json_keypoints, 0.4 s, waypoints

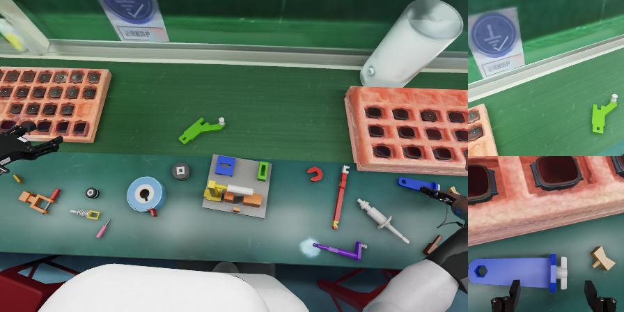R 318 -681 59, 44 -27 -86, -27 -95 16, 70. L 362 422 315, 75 -31 -58, -40 -91 -3, 70. Camera 142 -32 841, 33 1 -94, 4 -100 0
{"right": {"points": [265.0, -648.0, 161.4, 329.9, -637.9, 51.2, 305.2, -723.6, 65.9]}, "left": {"points": [271.9, 459.1, 384.8, 343.5, 380.5, 313.2, 380.1, 463.1, 316.1]}}

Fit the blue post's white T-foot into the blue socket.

{"right": {"points": [267.2, -647.8, 158.5, 332.6, -640.5, 49.1, 308.1, -722.7, 63.6]}}
